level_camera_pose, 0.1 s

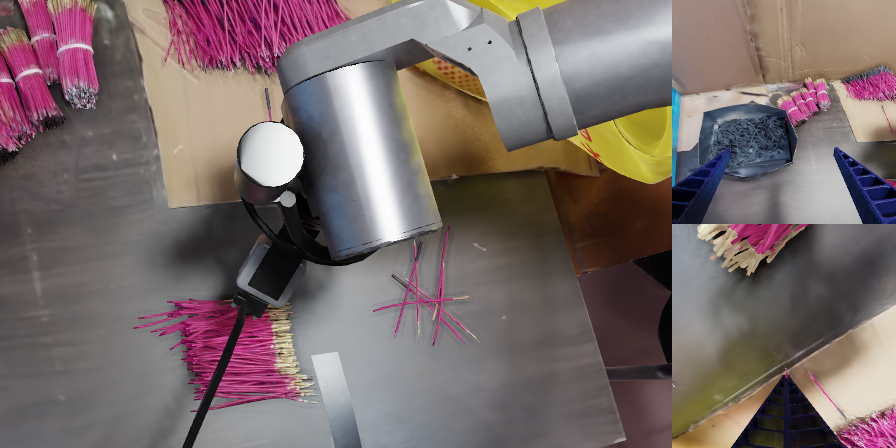R 72 692 176, -3 100 7, -89 -6 45, 1. L -221 478 47, -12 56 82, 99 3 12, 103. Camera 715, 15 97 20, 99 -15 0
R518673294497600507411494545001 L445620262488556582599503512103

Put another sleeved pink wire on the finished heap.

R517674296494599516400493507000
